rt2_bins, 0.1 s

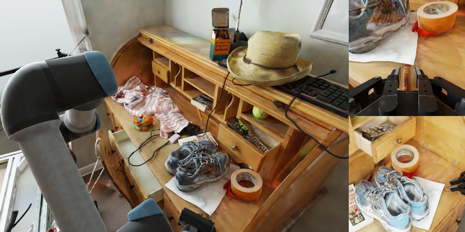R 388 -527 172, 72 39 -58, 47 -88 0, 24. Camera 121 -761 856, 43 69 -58, 85 -53 0

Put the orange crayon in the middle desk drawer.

0 128 128 127 128 128 128 183
